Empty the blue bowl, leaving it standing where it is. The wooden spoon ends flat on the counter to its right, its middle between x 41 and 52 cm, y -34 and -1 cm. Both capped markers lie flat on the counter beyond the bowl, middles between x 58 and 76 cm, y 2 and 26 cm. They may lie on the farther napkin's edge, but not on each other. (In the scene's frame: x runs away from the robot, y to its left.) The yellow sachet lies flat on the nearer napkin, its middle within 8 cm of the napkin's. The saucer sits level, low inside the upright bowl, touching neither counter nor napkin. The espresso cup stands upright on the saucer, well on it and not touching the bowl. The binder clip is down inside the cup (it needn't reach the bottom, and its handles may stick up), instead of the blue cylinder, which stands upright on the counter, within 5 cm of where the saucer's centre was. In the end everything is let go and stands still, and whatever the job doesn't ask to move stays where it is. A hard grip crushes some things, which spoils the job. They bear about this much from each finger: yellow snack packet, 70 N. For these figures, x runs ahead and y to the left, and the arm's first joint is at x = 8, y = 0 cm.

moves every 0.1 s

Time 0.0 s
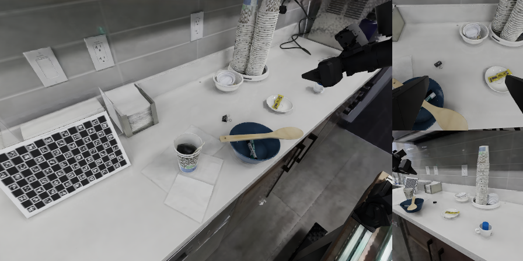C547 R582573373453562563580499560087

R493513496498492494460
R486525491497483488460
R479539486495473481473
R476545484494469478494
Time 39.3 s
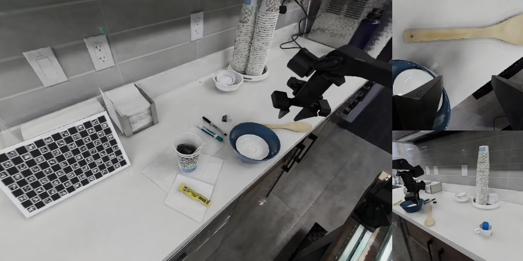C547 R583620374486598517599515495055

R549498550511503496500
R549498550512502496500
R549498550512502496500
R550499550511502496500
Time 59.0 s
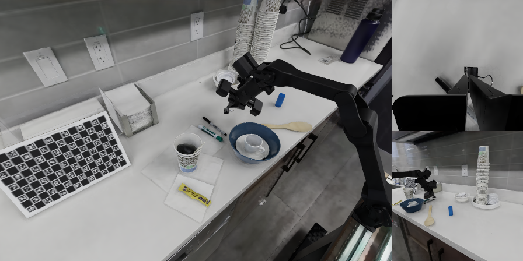C547 R532628398464584541587546483001

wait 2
R505490494502496499499
R509477488504492499499
R516476469505481493499
R522482452505472486499
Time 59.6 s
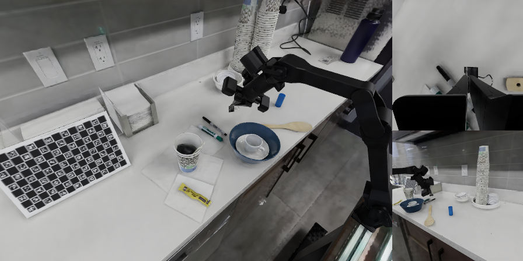C547 R536620390462584539591541501001

R525491441505465480499
R525493439505462478499
R525496438504462478499
R525498438504462478499
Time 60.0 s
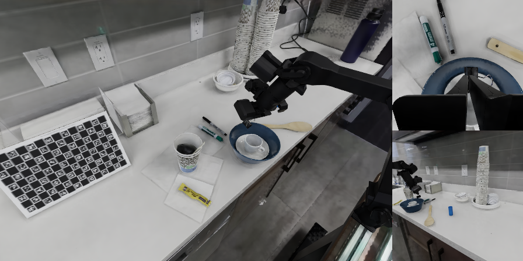C547 R545617365471593524585513550001

R518518456504471483499
R511537475503479488499
R505540491501489493499
R502528498501495497499
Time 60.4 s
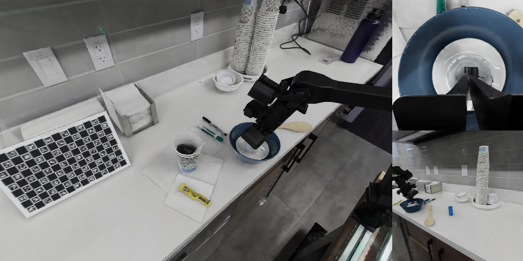C547 R549628355480596520571500571001

R500519500
R500517500
R500510500500500500514
R500504500500500500511
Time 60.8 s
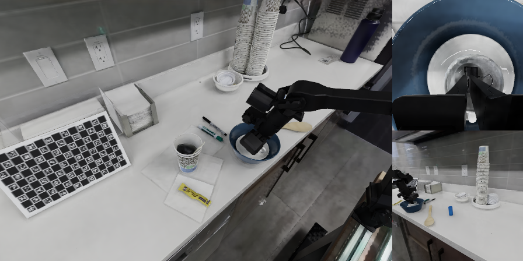C547 R549634355480596520570500571009

R500500500500500500510
R500499500500500500495
hold
hold
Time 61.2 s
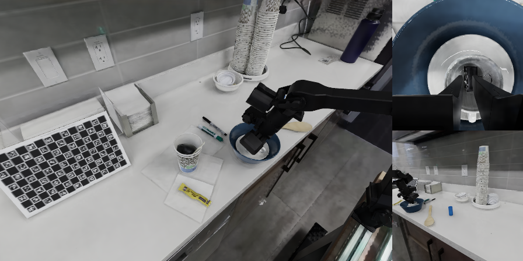C547 R549634355480596520570500571011

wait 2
R502490499
R503480498
R505471495
R508468492
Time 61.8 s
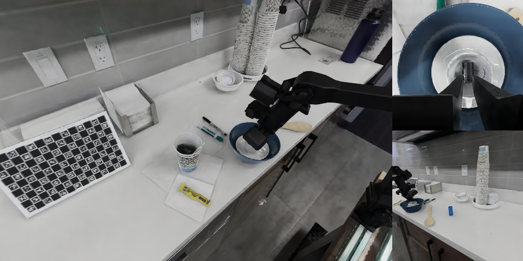C547 R550626354480596520570500571011

R513464487500500500540
R517461484500500500540
R515467486500500500535
R512475490501500500513
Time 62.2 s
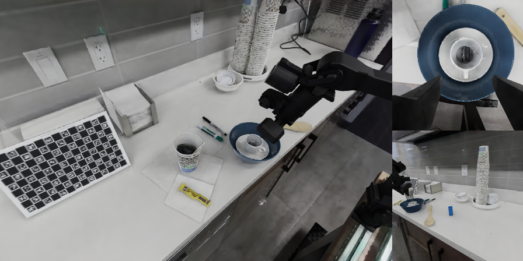C547 R555613349480596520570500572057

R506488495
R502496498
hold
hold
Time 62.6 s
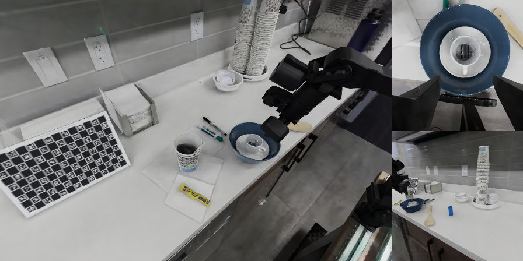C547 R556610347480596521570499572059

hold
hold
hold
hold
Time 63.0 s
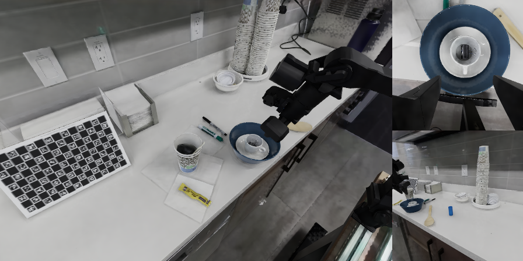C547 R556610347480596521570499572059

hold
hold
hold
hold
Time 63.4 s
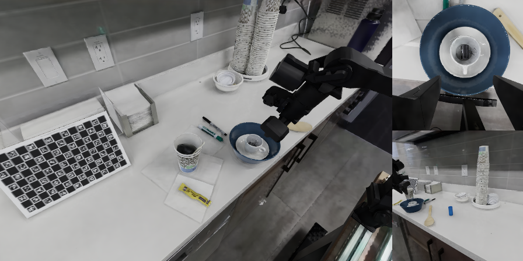C547 R556610347480596521570499572059

hold
hold
hold
